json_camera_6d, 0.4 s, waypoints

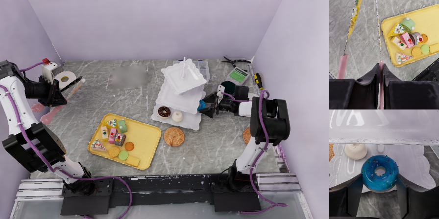R 182 -20 1027, -92 -16 35, 31 -85 43, 58. L -392 -35 819, 49 -3 87, 80 41 -44, 5. Camera 941, 2 -53 -85
{"right": {"position": [0.182, -0.020, 1.027], "rotation": [-0.229, -0.505, -0.832, 0.309, -0.848, 0.430], "gripper": 0.058}, "left": {"position": [-0.392, -0.035, 0.819], "rotation": [0.343, -0.913, -0.222, 0.799, 0.408, -0.442], "gripper": 0.005}}

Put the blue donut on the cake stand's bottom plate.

{"right": {"position": [0.168, 0.000, 1.028], "rotation": [-0.184, -0.564, -0.805, 0.277, -0.816, 0.508], "gripper": 0.018}, "left": {"position": [-0.392, -0.036, 0.819], "rotation": [0.343, -0.912, -0.224, 0.798, 0.409, -0.442], "gripper": 0.000}}
